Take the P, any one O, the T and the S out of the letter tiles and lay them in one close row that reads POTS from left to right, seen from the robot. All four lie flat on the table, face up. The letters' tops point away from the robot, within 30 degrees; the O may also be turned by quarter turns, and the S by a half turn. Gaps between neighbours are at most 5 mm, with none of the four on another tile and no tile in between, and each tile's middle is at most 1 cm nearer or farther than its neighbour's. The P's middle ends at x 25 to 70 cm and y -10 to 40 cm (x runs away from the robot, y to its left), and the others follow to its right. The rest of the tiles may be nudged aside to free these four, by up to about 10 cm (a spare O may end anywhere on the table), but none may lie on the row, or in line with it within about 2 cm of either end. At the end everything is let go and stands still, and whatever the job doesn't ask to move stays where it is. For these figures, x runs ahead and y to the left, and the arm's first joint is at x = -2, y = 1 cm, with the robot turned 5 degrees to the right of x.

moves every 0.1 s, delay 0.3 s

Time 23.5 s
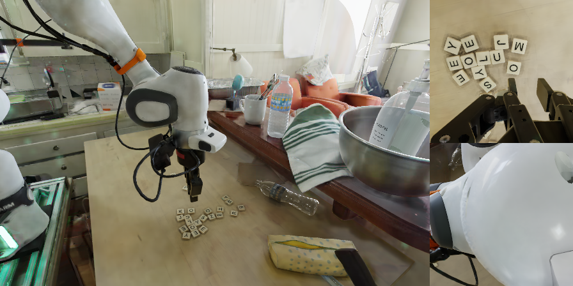C527 R487610371500600500459500591030e401466364

R509518494500483500500
R507517499500491499500
R507513501500496498500
R508510501499498497500
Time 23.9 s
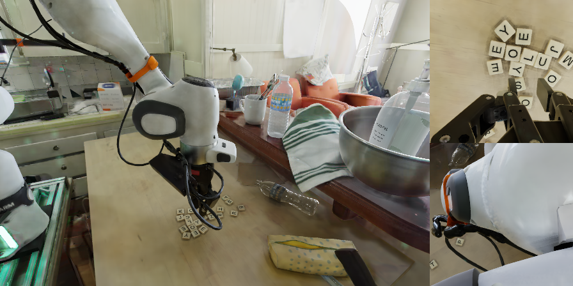C527 R491615364498600500432499573030e406469363

R508506500499499497500
R508504499
R507502499
R507502499499500497500
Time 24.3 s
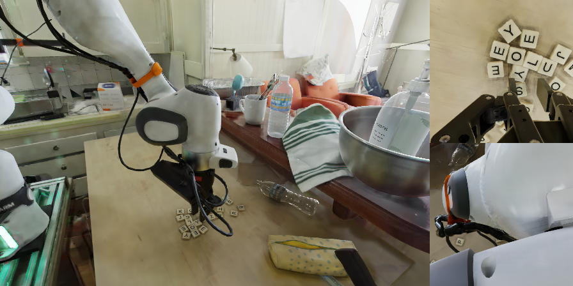C527 R490618365497600500429498571030e409470363

R507502499
R507502499
R506502499
R503502499
R502501499
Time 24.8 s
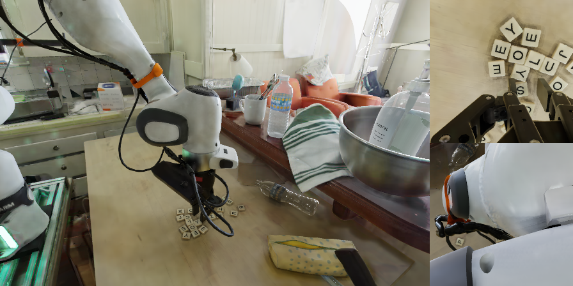C527 R491618364498600500429499571030e409471364

hold
hold
hold
hold
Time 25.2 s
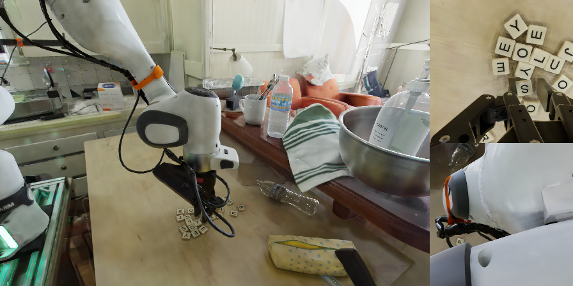C527 R492619364500600500429500571030e410471364

R499500500
R499501500
R499502500
R499503500
